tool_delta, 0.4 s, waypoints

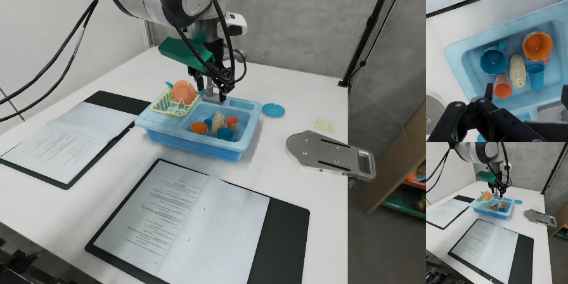R -5 334 550, 5 99 11, -76 -3 65, 79. Camera 559, 0 69 73, 100 0 0

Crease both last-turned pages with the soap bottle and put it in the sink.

R497500502500500501501
